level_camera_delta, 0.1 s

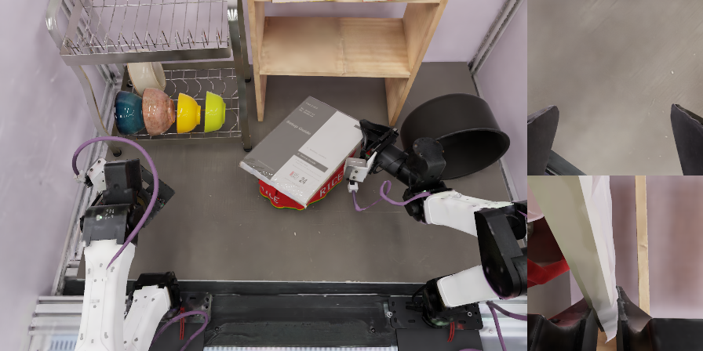R 198 766 547, -70 8 71, 5 -99 16, 12. L -292 787 356, -28 78 56, 67 -26 70, 85. Camera 950, -4 88 48, 100 4 0

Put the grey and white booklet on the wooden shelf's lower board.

R498472499513499504489 L500500500
